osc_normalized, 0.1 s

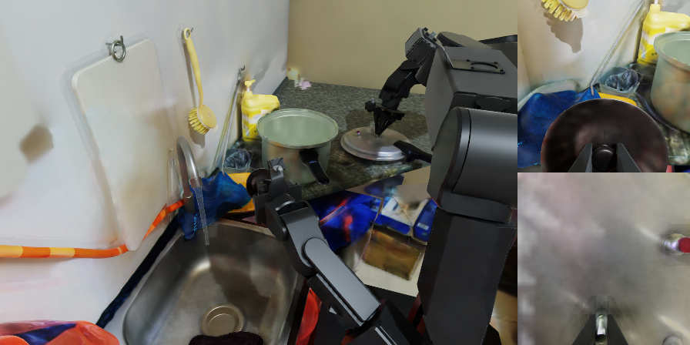R 102 -518 74, 18 20 -96, 70 -71 -2, 7. L 355 68 194, 63 -77 -13, -77 -64 4, 15. Camera 173 662 656, 25 -78 -57, -95 -31 0

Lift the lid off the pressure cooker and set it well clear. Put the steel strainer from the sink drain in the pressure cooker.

[-0.006, -0.002, -0.023, 0.000, 0.000, 0.000, 1.00, -0.001, -0.023, 0.011, -0.009, -0.021, -0.028, 1.00]
